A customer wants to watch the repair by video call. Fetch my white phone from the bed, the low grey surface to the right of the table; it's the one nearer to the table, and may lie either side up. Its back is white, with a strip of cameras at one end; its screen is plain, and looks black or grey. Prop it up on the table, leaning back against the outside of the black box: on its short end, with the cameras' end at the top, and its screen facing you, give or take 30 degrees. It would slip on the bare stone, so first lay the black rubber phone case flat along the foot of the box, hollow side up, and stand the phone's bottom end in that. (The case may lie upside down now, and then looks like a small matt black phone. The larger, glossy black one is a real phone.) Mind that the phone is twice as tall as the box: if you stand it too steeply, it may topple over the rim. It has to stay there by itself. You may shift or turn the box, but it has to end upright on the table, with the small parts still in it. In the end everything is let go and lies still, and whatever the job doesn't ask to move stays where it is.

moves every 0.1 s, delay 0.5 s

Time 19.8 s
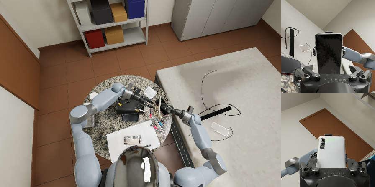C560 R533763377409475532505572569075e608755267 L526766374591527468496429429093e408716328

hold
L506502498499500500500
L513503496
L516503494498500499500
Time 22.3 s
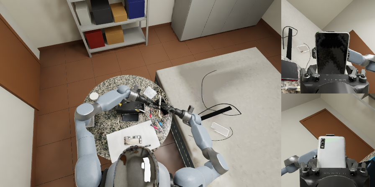C560 R533762377409474532504572569075e609754268 L536769372591526467496428431075e414714332

R500502501500500500516
R500503500499500500505
R500503500
hold
hold
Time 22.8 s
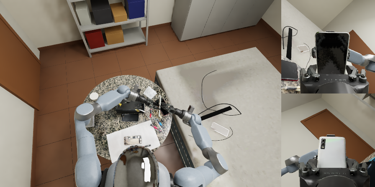C560 R534761377409473532504571570089e609754268 L536769372591526467496428431075e414714332

R504501499 L498500500
R509501498 L497500501
R523499497500502499500 L490501501500498502490
R534498496500504499500 L484502502501495504490
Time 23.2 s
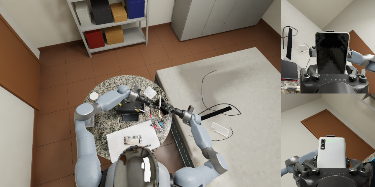C560 R534762377409473532504571570094e609754268 L536769372591526467496428431075e414713331

R525497497500503500500 L488500501501496503490
R523497496500505500500 L491499497501496504490e483484496
R530493494500508501500 L488501497501493506490e477479493
R537493493500510500500 L482502499501491508490
R531493492500508500500 L481503496501489510490
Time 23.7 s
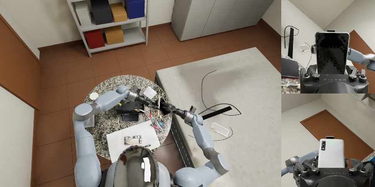C560 R542762376410474534506571570094e611752266 L532769373591529471501428431075e410712330

R528494492500508500500 L479503494502487511490
R516495496500505500500 L477503493502487511490
R505498497 L478503492502487512490e473479481
R500497500 L479503493502487512490e477478482
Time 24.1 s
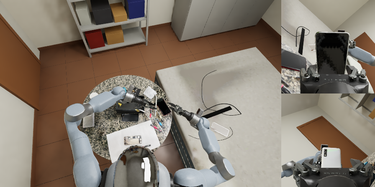C560 R554760375414474543513572569094e615749259 L526770374591537482515430431075e400706326

R501498500 L478504493503487512490
R501498500 L478506493503487512490
R501498500 L478506493502486512490
R501498500 L479506494502486511490
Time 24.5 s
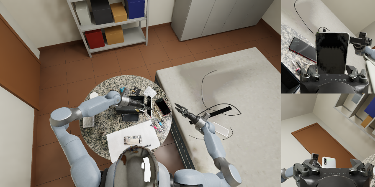C560 R561759373417474549518572567094e619746253 L515773374584554502542436436075e387700318

L478506495502487511490
L477508496502486512490
L478508498503486513490
L478509496502487512490
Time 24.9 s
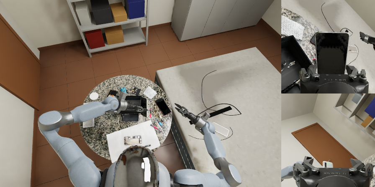C560 R561759373417474549518572567094e619746253 L505776373572567519564447444075e380694312

L479509497502486512490
L478510499503486513490
L481510498503487512490
L489507499501492507490e508507508
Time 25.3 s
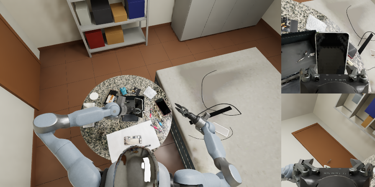C560 R561759373417474549517572567094e619746252 L495779372553577535583461460075e378691309

L492508499501494506490e508509508
L489509503501492507490
L491509502501492506490
L492507503501494505490
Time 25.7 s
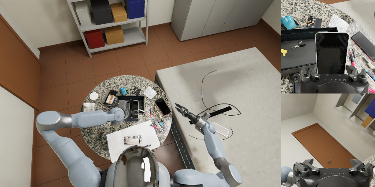C560 R561759373417474549517572567094e619746252 L483783372526584548596481481075e382691313

L493506503501495505490
L494506504501495504490
L495506503501496503490
L495506503501496503490
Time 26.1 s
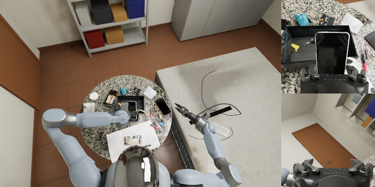C560 R561759373417474549517572567094e619746252 L480787372514585550599490491075e386692317

L496505503501496503490
L496503503501497503490
L496503503500498502490
L497503503500498502490
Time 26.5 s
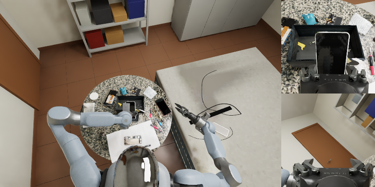C560 R561759373417474549517572567094e619746252 L478789372506585552600495497075e390693320

L498502503
L499501502
L498501502
L499501501
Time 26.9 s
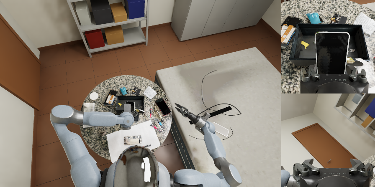C560 R561759373417474549517572567094e619746252 L477790372501585552600498501075e393694322

L499500501
L499500501
hold
hold
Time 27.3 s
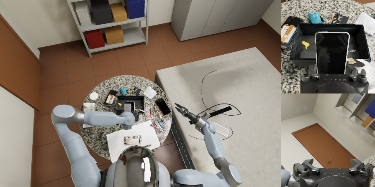C560 R561759373417474549517572567094e619746252 L476791373500585552600499502075e394694323

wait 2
L500504502
L500509502
L501511501
L501510501
L501507501
L500506501
L501506501
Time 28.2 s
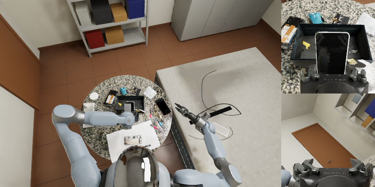C560 R561759373417474549517572567094e619746252 L476792373499585552600500502075e394695323

L501505500
L501505500
L502505500
L501503500
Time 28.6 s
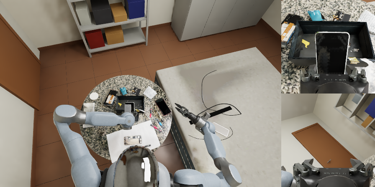C560 R561759373417474549517572567094e619746252 L476796374499585552600500502075e395696324

Le502496501
hold
hold
hold
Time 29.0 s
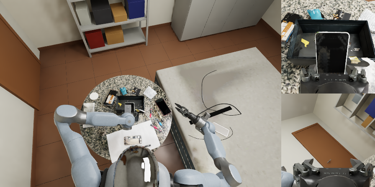C560 R561759373417474549517572567094e619746252 L476797374499585552600500502075e395697324

L501500500500500500520
L501500500500500500520
L500497495500500500516
L500494491500500500505
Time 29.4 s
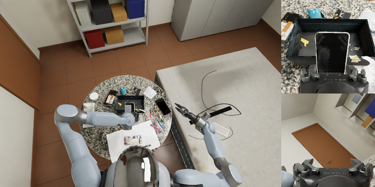C560 R561759373417474549517572567094e619746252 L476798374499585552600500502075e396697324

L495486485
L491478482
L480467484
L473460487
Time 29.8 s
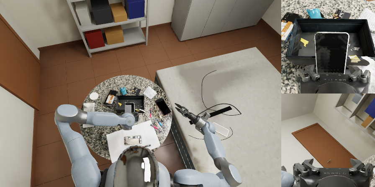C560 R561758373417474549517572567094e619746252 L476797374499585553600500502093e395696324

L469459491
L472462492
L481474495
L490485497
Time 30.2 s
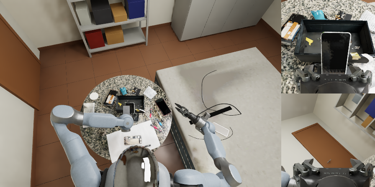C560 R561758373417474549517572567094e619746252 L471789368499585552600500503093e389692319

L496495497
L499498497
L500500497
hold
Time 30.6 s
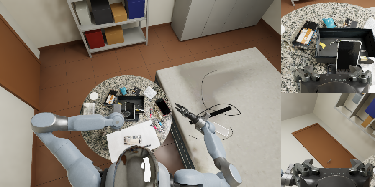C560 R561758373417474549517572567094e619746252 L461776366499585552600500503093e378686308

hold
hold
hold
hold
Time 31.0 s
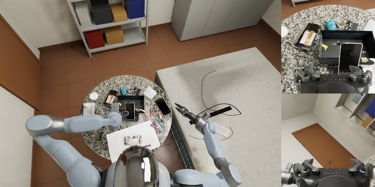C560 R561758373417474549517572567094e619746252 L459773365499585553600500503093e376685305

hold
hold
hold
hold
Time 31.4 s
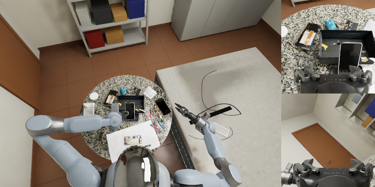C560 R561758373417474549517572567094e619746252 L459773365499585553600500502093e376685305

hold
hold
hold
hold
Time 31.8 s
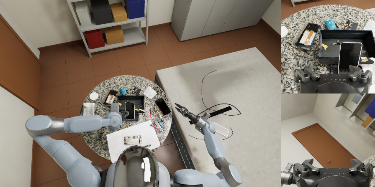C560 R561758373417474549517572567094e619746253 L459773365499585553600500502093e375685305

hold
hold
hold
hold
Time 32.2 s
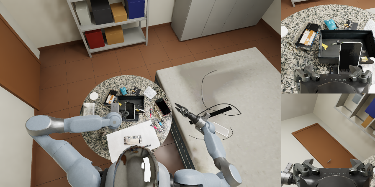C560 R561758373417474549517572567094e619746253 L459773365499585552600500502093e375685305

done
